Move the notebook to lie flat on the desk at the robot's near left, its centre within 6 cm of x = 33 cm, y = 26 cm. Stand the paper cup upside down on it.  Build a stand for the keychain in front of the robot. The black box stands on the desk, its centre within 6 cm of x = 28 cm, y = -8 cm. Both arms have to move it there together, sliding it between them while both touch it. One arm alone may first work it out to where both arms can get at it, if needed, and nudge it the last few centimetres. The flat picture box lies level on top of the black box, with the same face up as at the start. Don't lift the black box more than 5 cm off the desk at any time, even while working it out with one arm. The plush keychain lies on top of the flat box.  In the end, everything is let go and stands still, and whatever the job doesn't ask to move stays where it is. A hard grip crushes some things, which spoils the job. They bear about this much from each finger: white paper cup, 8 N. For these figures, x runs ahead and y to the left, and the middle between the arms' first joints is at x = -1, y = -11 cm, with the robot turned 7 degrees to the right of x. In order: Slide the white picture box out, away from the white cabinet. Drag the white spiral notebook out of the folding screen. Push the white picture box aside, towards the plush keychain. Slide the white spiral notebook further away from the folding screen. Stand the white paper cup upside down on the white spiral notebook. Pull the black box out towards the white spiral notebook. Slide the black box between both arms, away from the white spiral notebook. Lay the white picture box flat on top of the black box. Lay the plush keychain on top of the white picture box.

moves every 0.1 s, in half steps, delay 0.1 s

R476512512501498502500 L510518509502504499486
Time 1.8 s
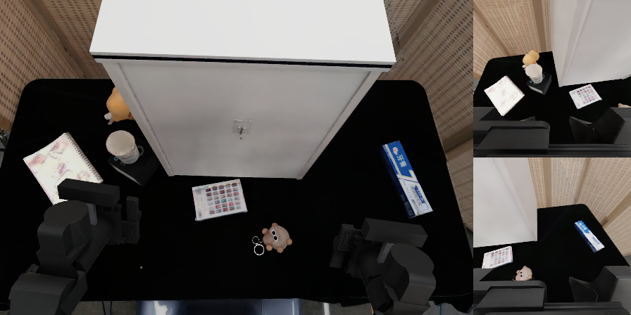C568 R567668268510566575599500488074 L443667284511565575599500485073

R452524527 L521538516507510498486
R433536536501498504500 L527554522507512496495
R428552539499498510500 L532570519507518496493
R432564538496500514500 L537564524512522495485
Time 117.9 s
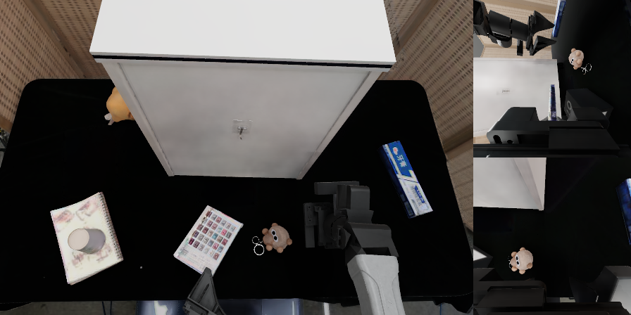C568 R559697273499595531600500505074 L488685254547523585492597478015

L489512501498498508490
L496506501
L498504499
hold
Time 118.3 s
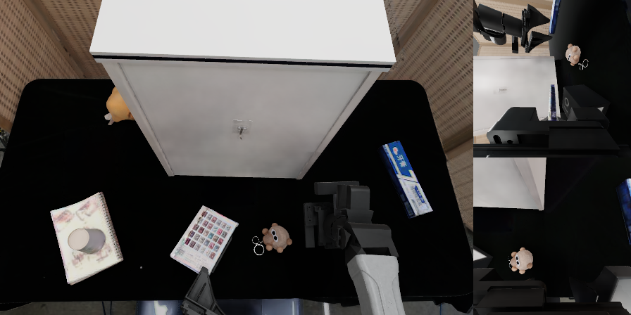C568 R559697273499595531600500505074 L486687254545525586489597478015

hold
L502496499
L504496499
L504494499
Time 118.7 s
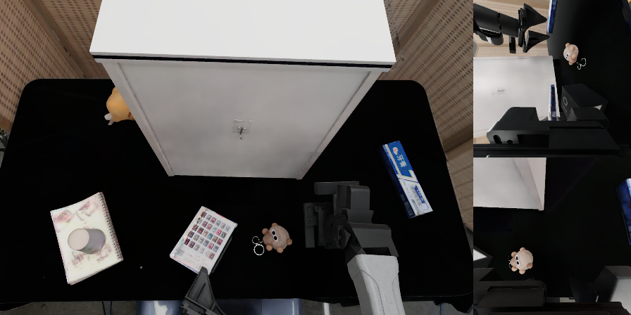C568 R559697273499595531600500505074 L486688254544526586487597477015

L504494499
L504494501
L504494501
R490504499501506502500 L504512499
R480508499503514503500 L502528499
R473512499505520505500 L502538499
R470514496505524505500 L497546497
R474508497505528505500 L497534497501500496515
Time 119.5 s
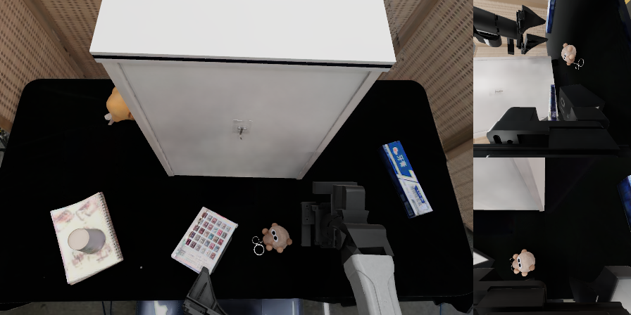C568 R556700273499595531600502499074 L486692254544527586486596477015

R480502499509530506500 L499518498502500494515
R479498501509530506500 L500510500502500492533
R480498497509530506500 L498514499502500494517
R480494499511528507500 L496524499500500500529
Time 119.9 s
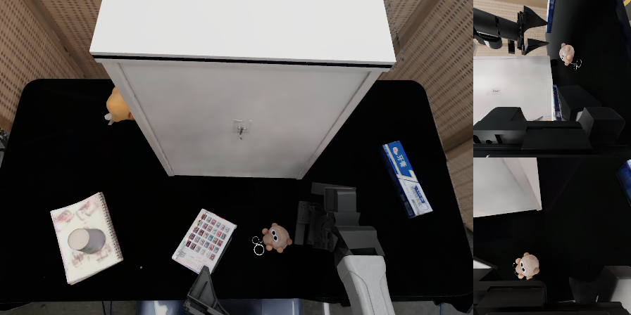C568 R553702273500595532599504487074 L487693255544525586490597478051

R480494499511528507500 L492528498499500502515
R482494499511530505500 L492524498499500502517
R482494499511530505500 L492522498
R482496499511530505500 L489518487499500502505
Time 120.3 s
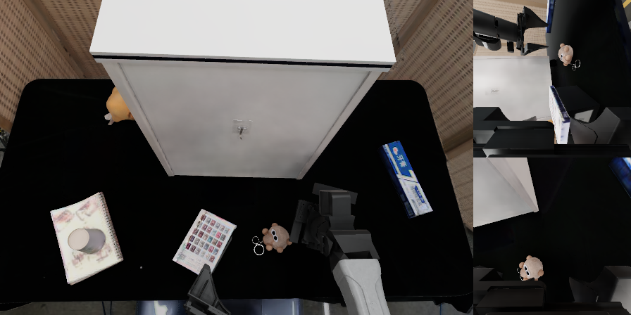C568 R550703273502594534596507475074 L487695255544525586490597478073

R482496497511530507500 L482516475
R484494500511530507500 L475516460
R484494500511530507500 L467514452
R482494499511530507500 L461520453498498506500
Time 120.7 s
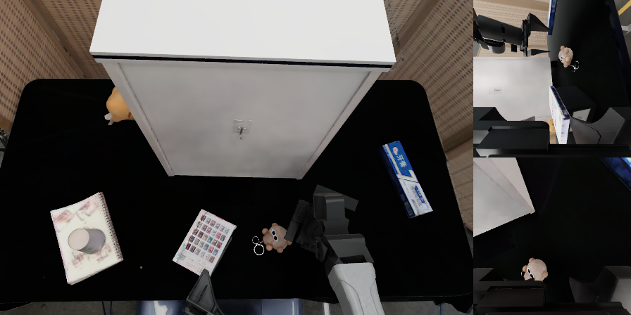C568 R548704273504593536592510463074 L486694250547522586492597479073

R482496499511528507500 L458524456497496510500
R484496498509526506500 L435516481493494511500
R486494498509526504500 L415506503489492510500
R488494499509524504500 L405498517485492509500
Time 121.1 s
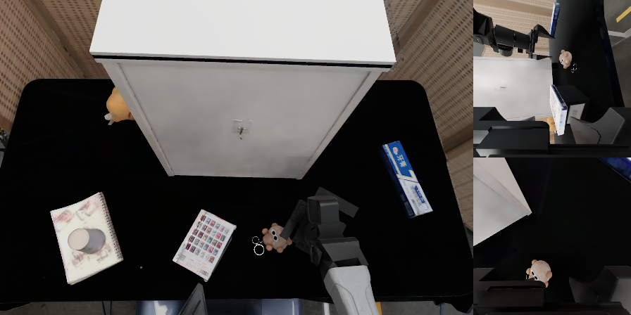C568 R545705274506592538587514452074 L481690245548520586498597478073

R486494498509522504500 L406506519482494514500
R486494496509522504500 L414522515476500523500
R488494497509520504500 L425520511472504522500
R488494497507520504500 L429512511469504517500
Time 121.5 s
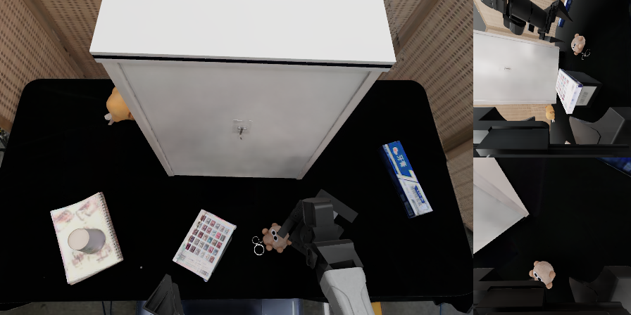C568 R543705274508592539582516445074 L465684250542522588507596473073

R488494497507520504500 L432512507465506514500
R486494498509520504500 L439518505465510514500
R485498496509522504500 L444518502464514511500
R485498496507522504500 L453516498465518509500
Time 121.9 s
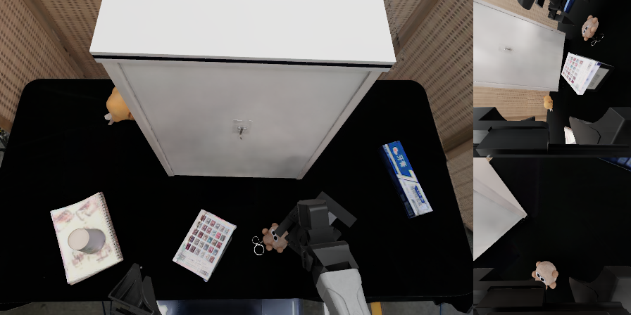C568 R541706274510591539578518440074 L451678254535528589513593466073

R486494496507520504500 L466514497466522506500
R492492498507516504500 L496518491472528503500
R493494496507514504500 L513522491475532502500
R491496496505512503500 L521524491477532502500
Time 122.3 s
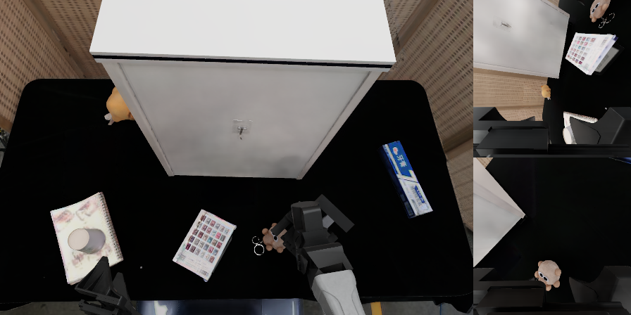C568 R539707274511591540572520434074 L440675256532537587514589457073

R489496495505512503500 L505518495479524501500
R491494496506510502500 L503510497484520500500
R493494496506510502500 L509508496486520498500
R495496495506508502500 L512510495488520497500
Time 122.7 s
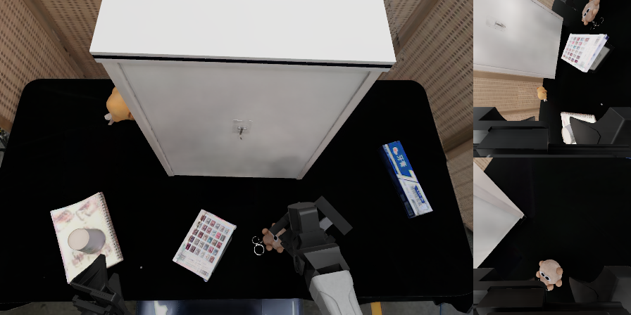C568 R538707274512591540570521431074 L436675256533542584513587452073

R495496495506508502500 L511510497488518497500
R495496495506506502500 L507510496490514497500
R495494495506506502500 L507508498490514497500
R495492497506506502500 L505508497490512497500
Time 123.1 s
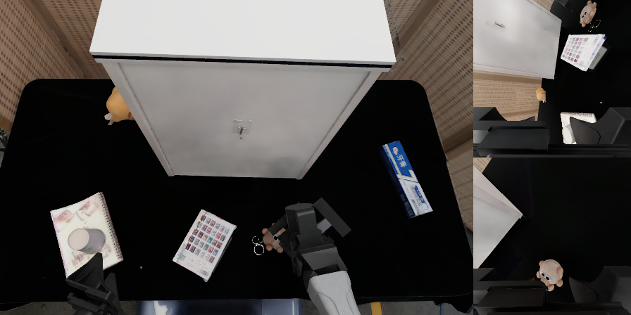C568 R537708274513591540568522430074 L435674257536544582512585449073

R497492495504504501500 L507510496492510498500
R499492496 L514512495492512498500
R499490496 L516512494492510498500
R499490496 L512512495492508498500
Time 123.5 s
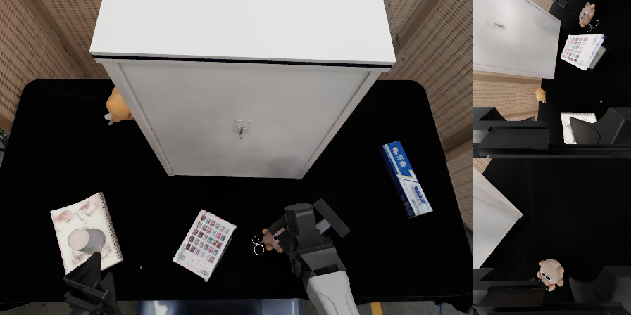C568 R537708274513591540567522429074 L434674257537545581511585448073

R499492496 L511512497494508498500
R499496496 L509512496494506498500
L507512496494506498500
L505510497
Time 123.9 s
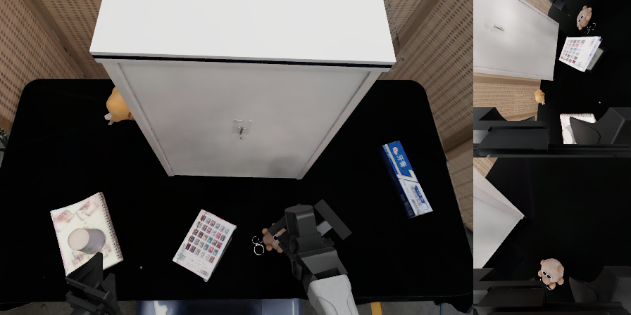C568 R537706274513590542566523429074 L435674257539546580510584447073

L502506499
hold
hold
hold
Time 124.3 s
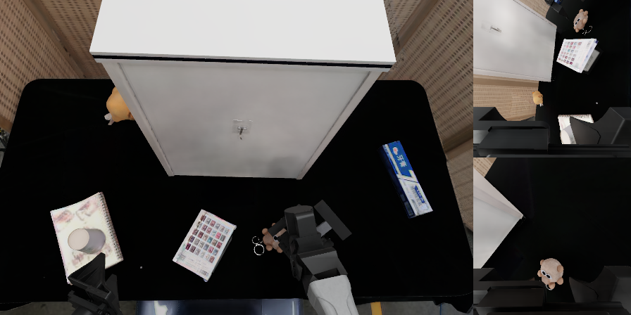C568 R537707273513590542566523429074 L436676256541547578510583445073

hold
R497514503
R494528507
R494544509
R493554511
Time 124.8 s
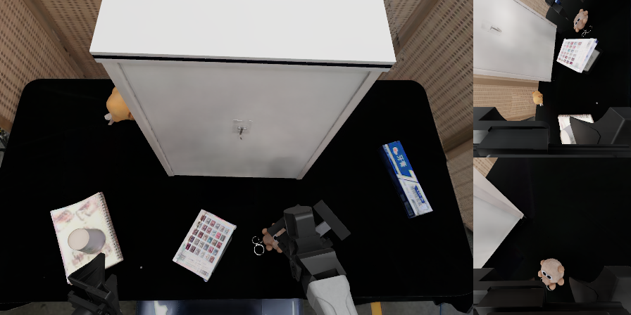C568 R536708274513589543567524429074 L436676256541547578510583445073

R495550511
R495548511
R495540511
R496538509
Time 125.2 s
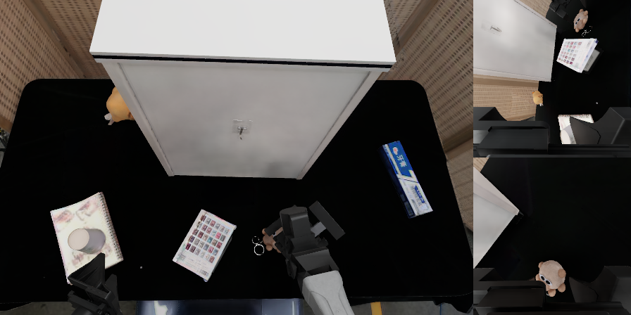C568 R535713275513590543567524429074 L436676256541547578510583445073

R496538507
R498536506
R498536506
R499532502
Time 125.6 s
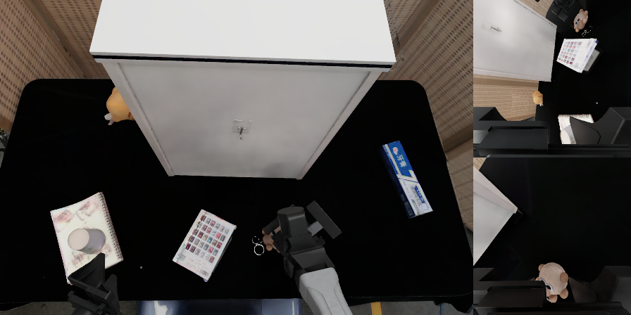C568 R535717276513589543566525429074 L436676256541547578510583445073

R498534501
R498534501
R498530501
R501526498
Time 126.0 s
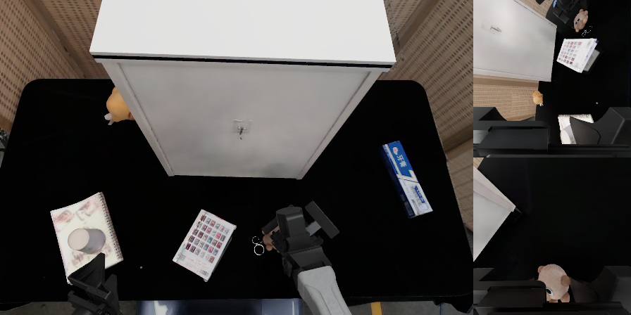C568 R534719277513589544566525430074 L436676256541547578510583445073

R502520499
R502518499
R503518497
R503518497
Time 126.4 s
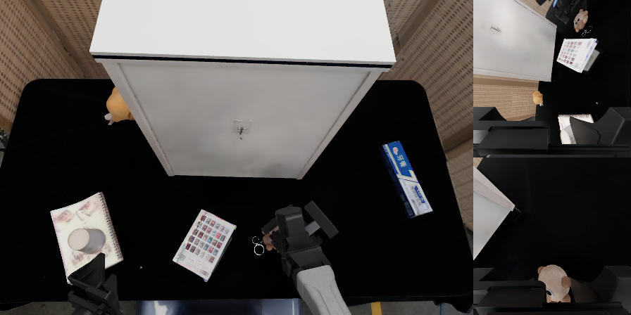C568 R534720277513589544566525430074 L436676256541547578510583445073

R503516497
R501510498
R501504498
hold
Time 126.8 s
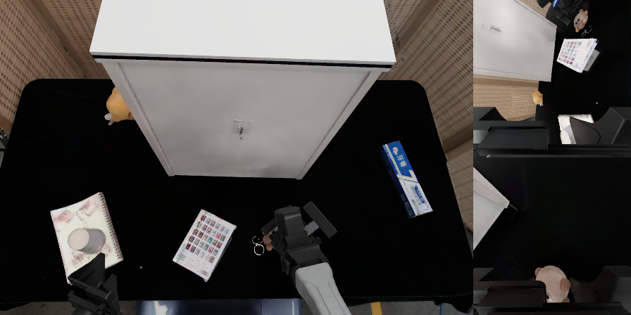C568 R534722276513590542567523429074 L436676256541547578510583445073

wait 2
R500500500500500500495
R500500500500500500495
R500500500500500500493
R500500500500500500493
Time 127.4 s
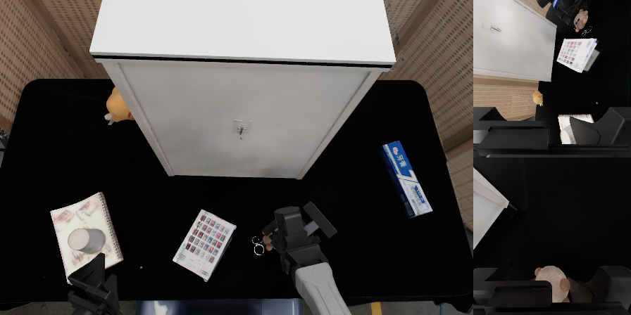C568 R534722276513590542566523429068 L436676256541547578510583445073

R502500501500500500495
R500500500500500500493
R500500500500500500495
R500500500500500500493
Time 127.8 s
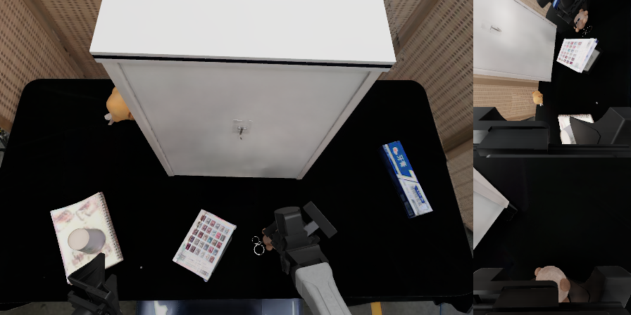C568 R534722276513590542566523429057 L436676256541547578510583445073

R500500500500500500493
R500500500500500500495
R500500500500500500493
R500500500500500500507
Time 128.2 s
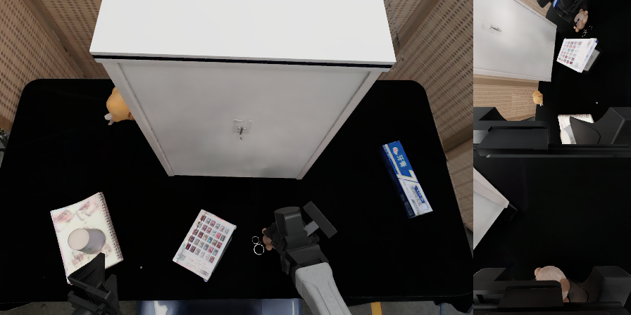C568 R534722276513590542566523429056 L436676256541547578510583445073

hold
R500474500
R500448500
R482410491500488500500
